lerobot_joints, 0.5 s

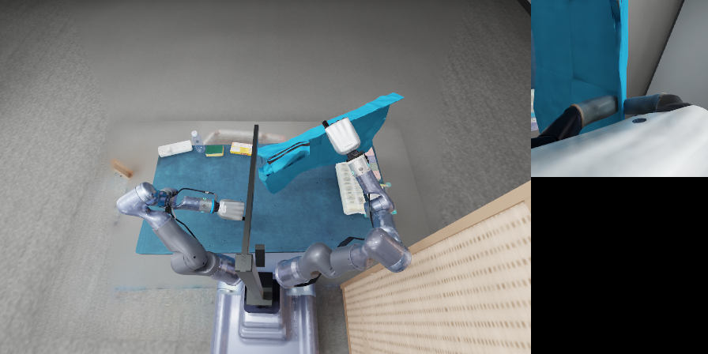R joints 61 9 1 -117 -74 70 11, 418 -236 655, 73 31 -61, 50 37 79, 0, tips 15 98 113, 1 103 143, -5 80 82, -21 78 76, -36 78 70. L joints -79 -34 23 -113 132 68 6, 230 110 279, 7 -11 -99, -9 -99 10, 52, tips -9 84 134, 3 131 153, 12 75 84, 26 81 77, 40 82 66. Camera -178 -50 1375, 49 3 -87, 3 -100 -2
{"right_j1.pos": 60.7, "right_j2.pos": 8.6, "right_j3.pos": 0.7, "right_j4.pos": -116.6, "right_j5.pos": -74.3, "right_j6.pos": 70.0, "right_j7.pos": 10.6, "right_grip.pos": 0, "right_thumb_x.pos": 15.0, "right_thumb_y.pos": 98.3, "right_thumb_z.pos": 112.5, "right_index_x.pos": 1.3, "right_index_y.pos": 102.5, "right_index_z.pos": 143.4, "right_middle_x.pos": -5.4, "right_middle_y.pos": 79.8, "right_middle_z.pos": 82.1, "right_ring_x.pos": -21.4, "right_ring_y.pos": 78.3, "right_ring_z.pos": 76.1, "right_little_x.pos": -36.0, "right_little_y.pos": 78.3, "right_little_z.pos": 70.2, "left_j1.pos": -79.5, "left_j2.pos": -34.0, "left_j3.pos": 22.9, "left_j4.pos": -113.2, "left_j5.pos": 131.7, "left_j6.pos": 67.7, "left_j7.pos": 5.6, "left_grip.pos": 52, "left_thumb_x.pos": -9.4, "left_thumb_y.pos": 84.2, "left_thumb_z.pos": 134.0, "left_index_x.pos": 3.2, "left_index_y.pos": 131.1, "left_index_z.pos": 153.1, "left_middle_x.pos": 11.9, "left_middle_y.pos": 74.5, "left_middle_z.pos": 83.8, "left_ring_x.pos": 25.8, "left_ring_y.pos": 80.9, "left_ring_z.pos": 76.7, "left_little_x.pos": 40.4, "left_little_y.pos": 82.4, "left_little_z.pos": 66.1}

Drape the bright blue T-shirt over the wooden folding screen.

{"right_j1.pos": 62.6, "right_j2.pos": 2.4, "right_j3.pos": 5.8, "right_j4.pos": -110.5, "right_j5.pos": -46.6, "right_j6.pos": 65.0, "right_j7.pos": -11.6, "right_grip.pos": 0, "right_thumb_x.pos": 14.9, "right_thumb_y.pos": 98.2, "right_thumb_z.pos": 112.8, "right_index_x.pos": 1.3, "right_index_y.pos": 102.6, "right_index_z.pos": 143.5, "right_middle_x.pos": -5.4, "right_middle_y.pos": 79.8, "right_middle_z.pos": 82.1, "right_ring_x.pos": -21.4, "right_ring_y.pos": 78.3, "right_ring_z.pos": 76.0, "right_little_x.pos": -36.0, "right_little_y.pos": 78.3, "right_little_z.pos": 70.3, "left_j1.pos": -79.5, "left_j2.pos": -34.0, "left_j3.pos": 22.9, "left_j4.pos": -113.2, "left_j5.pos": 131.7, "left_j6.pos": 67.7, "left_j7.pos": 5.6, "left_grip.pos": 60, "left_thumb_x.pos": -9.4, "left_thumb_y.pos": 84.3, "left_thumb_z.pos": 134.0, "left_index_x.pos": 3.2, "left_index_y.pos": 130.9, "left_index_z.pos": 153.1, "left_middle_x.pos": 11.9, "left_middle_y.pos": 74.5, "left_middle_z.pos": 83.8, "left_ring_x.pos": 25.8, "left_ring_y.pos": 80.9, "left_ring_z.pos": 76.7, "left_little_x.pos": 40.4, "left_little_y.pos": 82.4, "left_little_z.pos": 66.1}
